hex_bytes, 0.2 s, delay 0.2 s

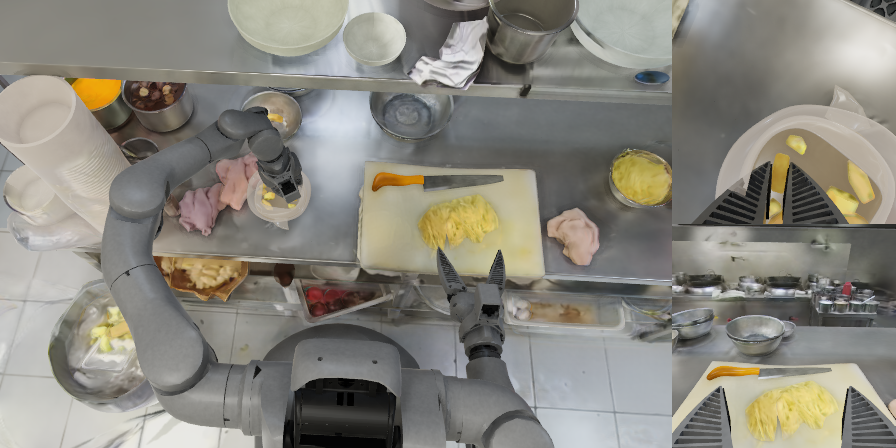R 290 1083 374, 5 35 93, 100 -1 -5, 119. L -118 1274 613, 12 99 5, -90 14 -41, 15. Camera 1294, 0 93 38, 100 0 0

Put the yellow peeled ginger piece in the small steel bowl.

80080080080080080002E80D7FA70A8217BD808E88
